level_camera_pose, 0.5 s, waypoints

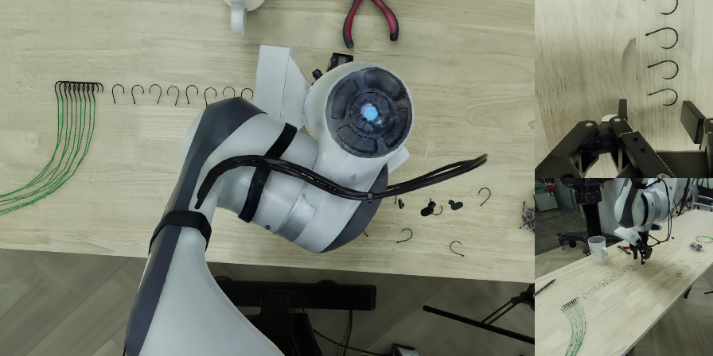R 74 726 -6, 0 100 0, 15 0 99, 54. Camera 751, -2 99 -15, 100 2 0
R518682248500600500515500599054

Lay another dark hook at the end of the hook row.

R529678210500600500452500588054
